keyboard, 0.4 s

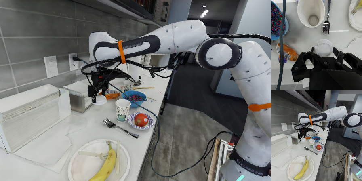R -163 363 648, 1 100 1, -38 2 -93, 82. Camera 484, 5 40 91, 99 -11 0

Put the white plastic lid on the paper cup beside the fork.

> d37 r18 w11
